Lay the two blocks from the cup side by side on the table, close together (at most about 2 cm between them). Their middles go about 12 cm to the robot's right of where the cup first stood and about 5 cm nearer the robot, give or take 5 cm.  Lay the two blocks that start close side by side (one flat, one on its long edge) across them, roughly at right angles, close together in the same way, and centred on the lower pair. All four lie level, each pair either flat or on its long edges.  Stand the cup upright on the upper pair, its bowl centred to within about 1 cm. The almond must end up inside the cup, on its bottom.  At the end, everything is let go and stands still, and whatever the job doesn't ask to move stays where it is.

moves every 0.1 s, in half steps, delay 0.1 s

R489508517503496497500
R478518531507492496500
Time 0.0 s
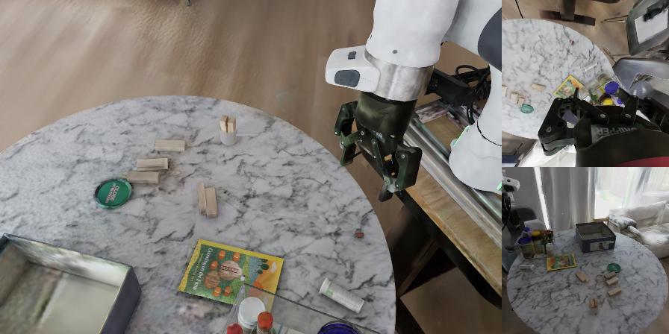C551 R543639352496598482549486414088e644546425

R464528553513486493500
R452536570518482490500
R445538577520480490500
R441538578522480487500
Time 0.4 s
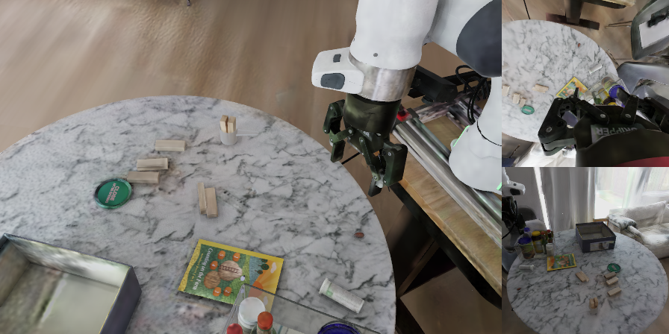C551 R539643358499599486553488416088e641546424

R441538576522478487500
R441536576522478487500
R440536574522478487500
R441536576522478487500
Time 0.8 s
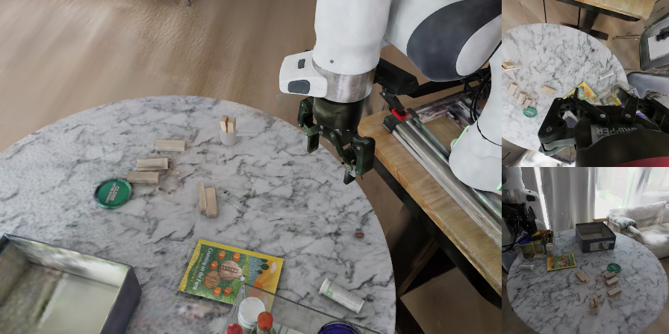C551 R532649369505600496560493420088e632546420

R443536576522478487500
R443536578522478487500
R443536578522478487500
R441534578522478487500
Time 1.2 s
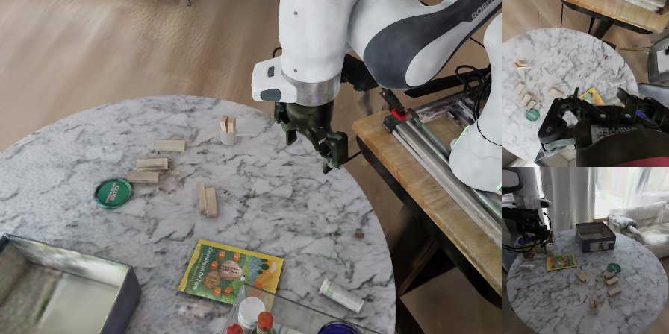C551 R524655380510599506567498425088e623547416

R441534578522478487500
R441534578522478487500
R441534578522478487500
R441534578521480485500
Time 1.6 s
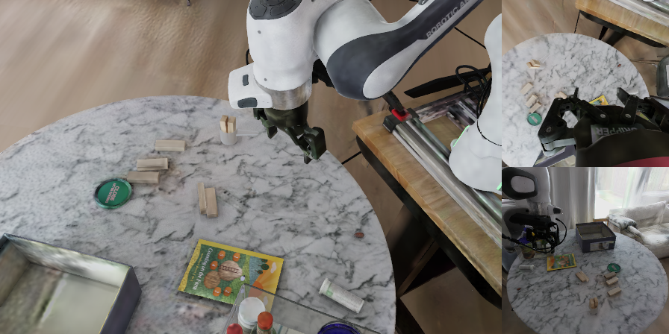C551 R517661391514598517573501432088e614550412

R441534578521480485500
R441534578521480485500
R441534578522478487500
R441534578522478487500
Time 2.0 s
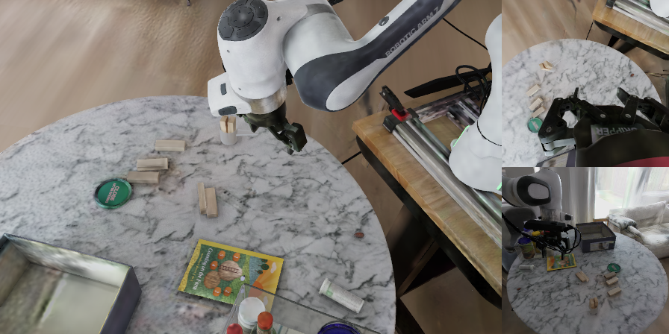C551 R509666401517595527579503439088e604553409

R441534578521478485500
R441534578521480485500
R441534578521480485500
R439534579521480485500
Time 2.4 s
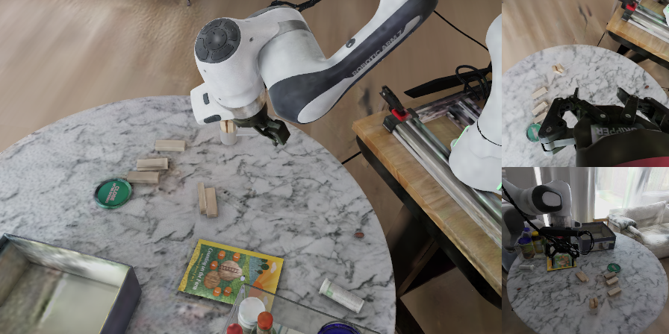C551 R502672412519591538585504447088e596558407

R441534578521480485500
R439534579521480485500
R439534579521480485500
R439534579521480485500
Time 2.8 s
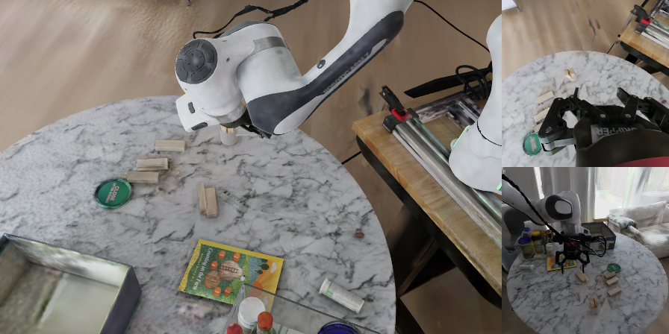C551 R494678423520585548589504455088e587565405

R441534578521480485500
R443534576522480487500
R457522556516484488500
R461524549514486491500
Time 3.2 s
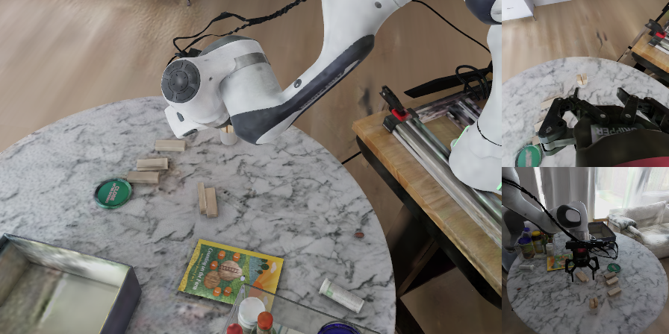C551 R487683433519579558593503464088e579572403

R467524544512488491500
R470524543512488491500
R475520538510490492500
R480520531509490494500
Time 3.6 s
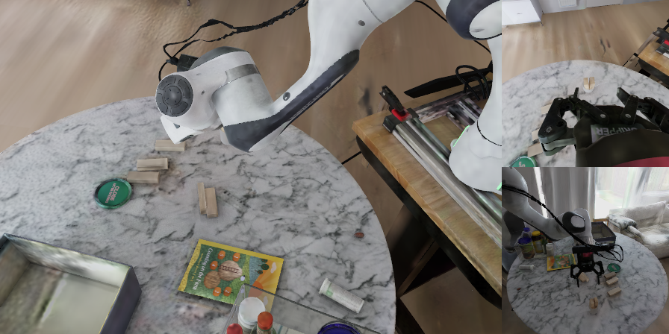C551 R484687438519575563595502469088e575577403

R483518526507490494500
R486516521505490497500
R486516519505492497500
R486516519503492497500
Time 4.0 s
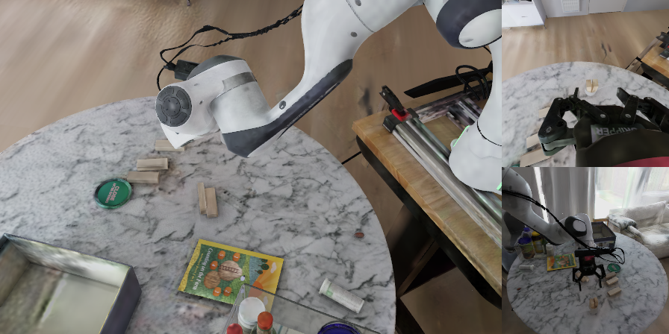C551 R483690441519572566596501471088e573580402

R486518519503492497500
R486518519503492497500
R485512516503492497500
R486508513502494500500
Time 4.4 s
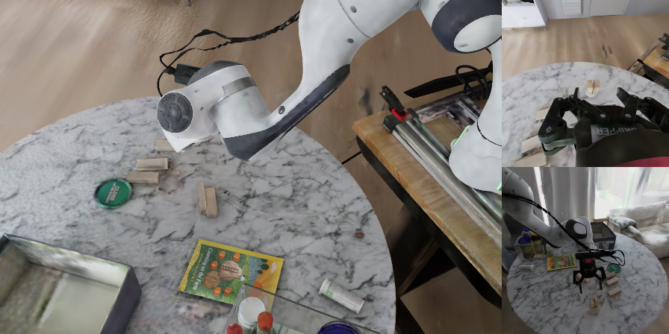C551 R483693443519571568596500473088e572581402

R486502509502494500500
R486500509
R488498509
R488498509
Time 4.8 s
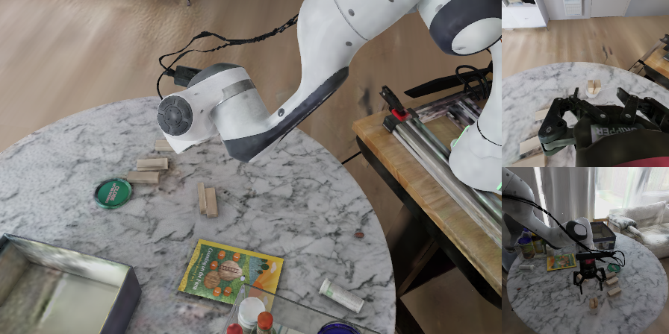C551 R483693443519570569596500474088e571582402

R490500508
R493502506
R497502503
hold
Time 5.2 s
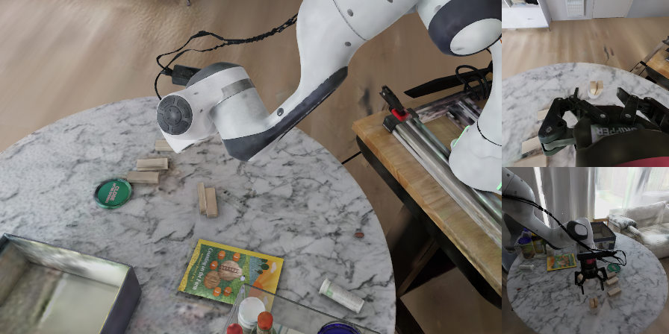C551 R481693444518570569597500475088e571582402

hold
hold
hold
R504516507498500500470
R505530515498500500470
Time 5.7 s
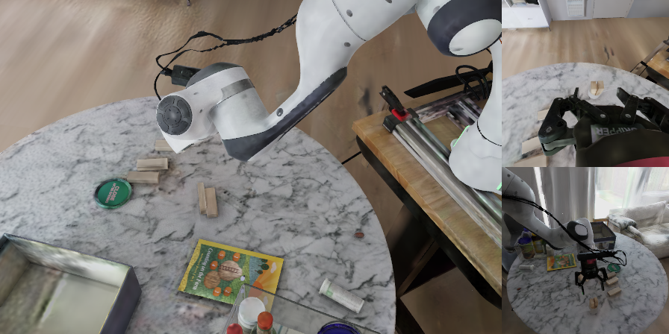C551 R481694444517570569597500476087e571583402

R509546525498500500472
R517556529500500500482
R519544522500500500491
R521530512
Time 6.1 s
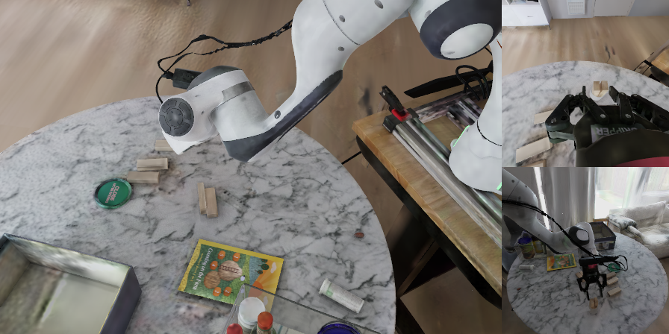C551 R481699447517570569597500476058e569585403

R519512502
R516502499
R514498497
R514498499
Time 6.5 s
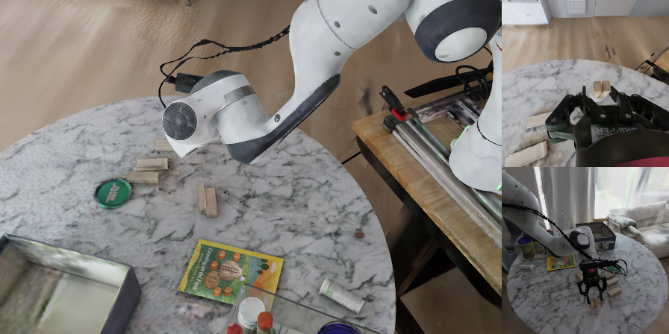C551 R482702449517570569597499477058e568586403

R514496499500502502460
R516496499500502502460
R514496499500502502460
R514494497500504502460
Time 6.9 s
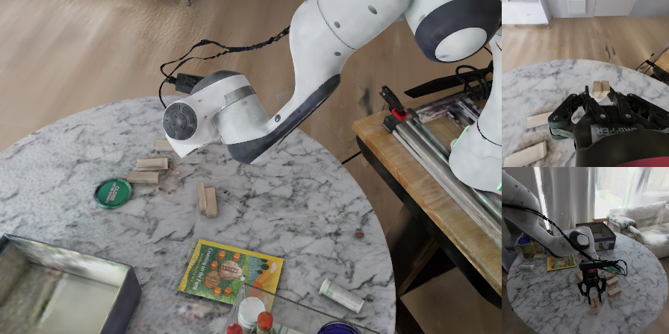C551 R482703449517570569597499477042e569586403

R512472497500502502463
R511454496500502502469
R511432496500500502469
R513416495500502500469
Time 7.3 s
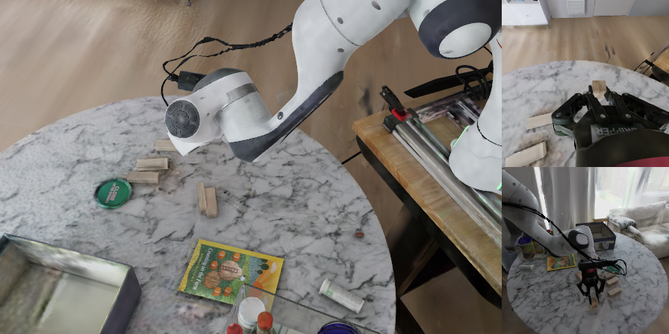C551 R483700449517571569597500476031e570584403

R518408496
R520406498500502498490
R519420512484502501490
R516434525471502506490
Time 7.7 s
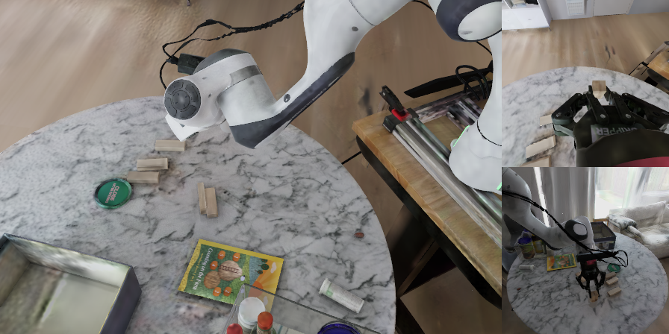C551 R483689448515572568597503475031e575577405

R516454544457504509490
R514470554448504513490
R511482561444504514490
R510490557442504517490
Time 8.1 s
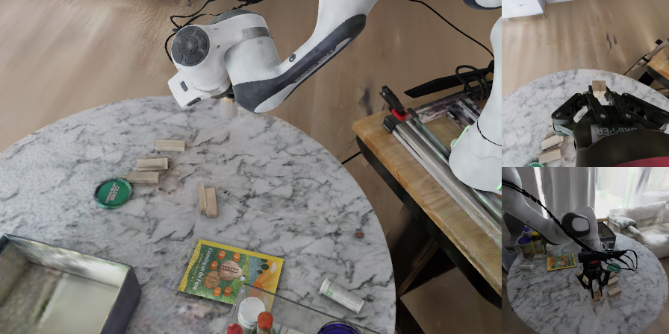C551 R484682455512583555596505472031e581569412

R507496550442502517490
R503498544443502518490
R501500541445502518490
R497504542445502520490
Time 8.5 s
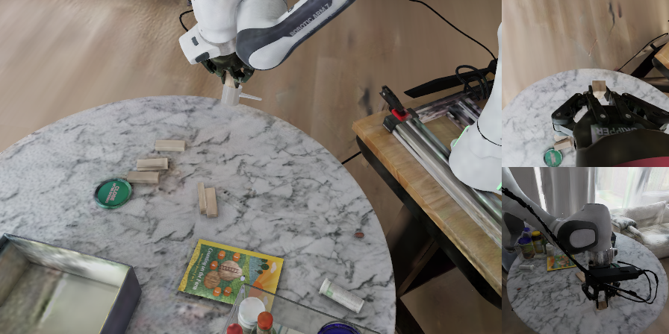C551 R486682465505595531594506466031e585564422

R495512542445500520490
R490518541445500522490
R488530537445500522490
R485538534446500524490
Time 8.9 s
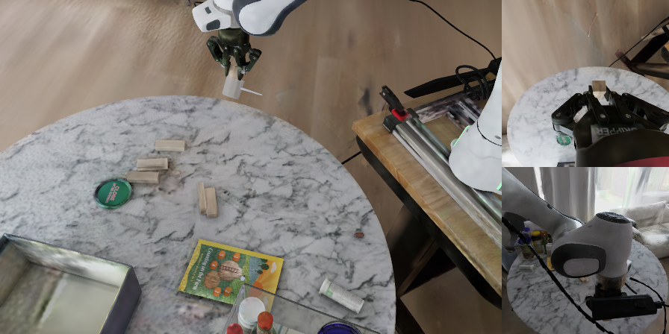C551 R487684473497600505592505461031e587563431

R479552527446500524490
R474562524446500524490
R469568517446500524490
R464568514444500526490
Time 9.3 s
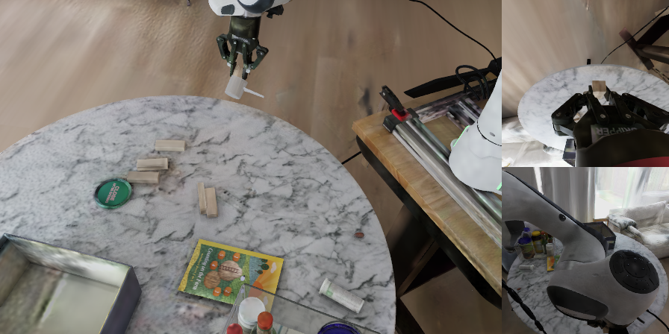C551 R489690478487597481590504456031e587566440

R460564506444500526490
R458562505443500529490
R455556501445500528490
R453548502449500527490
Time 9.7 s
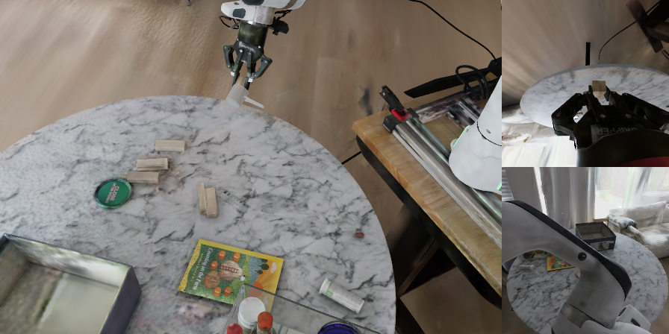C551 R490701479477588459588500452031e585573451

R453540502456498526490
R453522500468498521490
R453514500476496520490
R454508498481496518490
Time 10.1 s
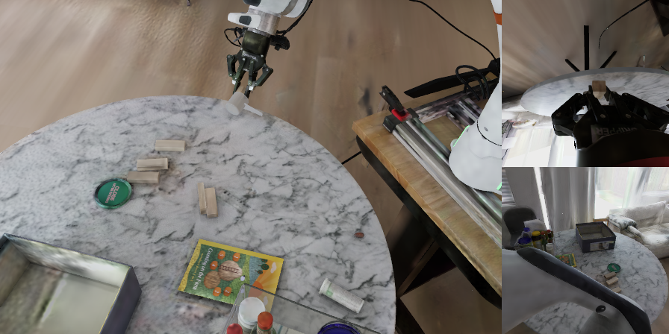C551 R490708479472579446587497450031e583580460

R456506497485496517490
R461508500485496517490
R465510501485498516490
R466512503485498516490
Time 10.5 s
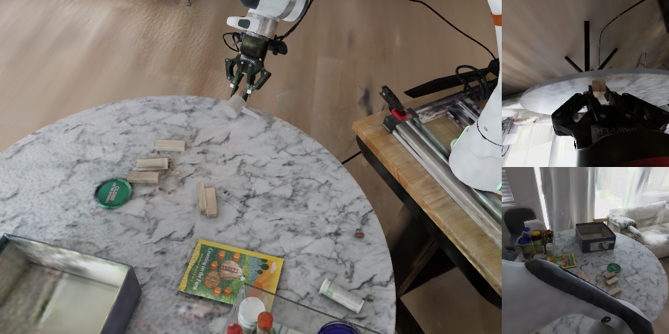C551 R488711478470577443587497451031e582583462

R468508505487498515490
R468506505489498515490
R468504505491496514490
R468504503491496514490
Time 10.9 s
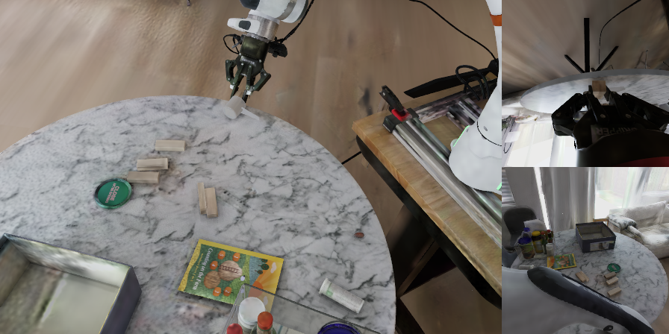C551 R488711478470575442587497450031e582585463

R468504503491496514490
R470504504491498514490
R473502506492498512490
R479500509496498509490
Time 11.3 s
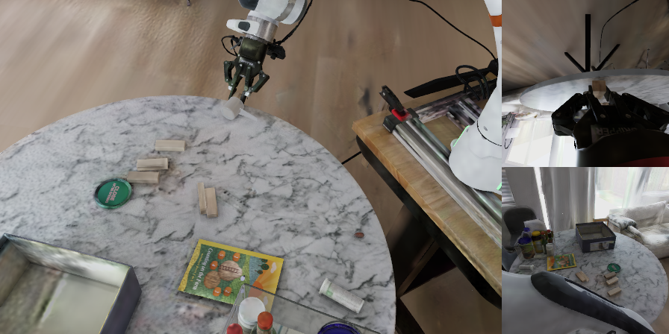C551 R486712478468573439587498451031e581586464

R485500507
R491500504
hold
hold
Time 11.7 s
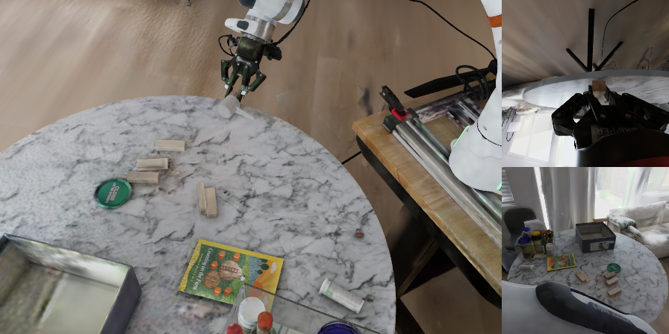C551 R484712479466570438588500452031e581589466

R503500497
R503500497
R503500497
R503500497
R503500497
R503500497
R503500497
R503500497
R505488495505500497490
R505474495509500494490
R505466487524500489490
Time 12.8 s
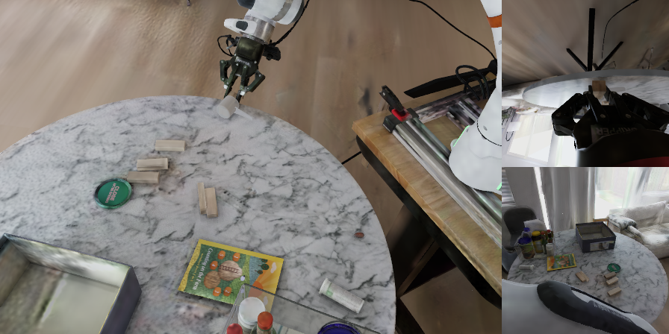C551 R483712479466571438588501452031e581588465

R508458480537498482490
R513454473546498476490
R515448466549496473490
R517450466551498473490
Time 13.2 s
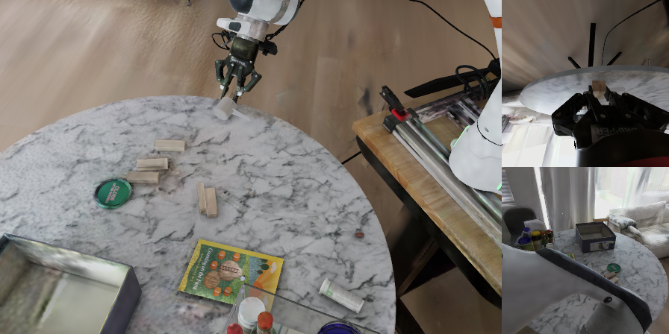C551 R481710476471582450589503454031e579583457

R522456469551500473490
R522462471552500475490
R523466473552500475490
R521470473552502476490
